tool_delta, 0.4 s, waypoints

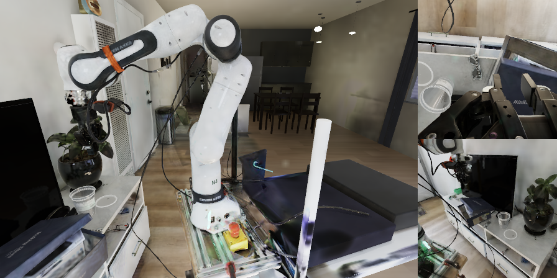R -425 283 700, 4 100 -1, 4 -1 -100, 30. Camera 1247, 0 33 95, 100 0 0

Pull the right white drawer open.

R502451566502503529501
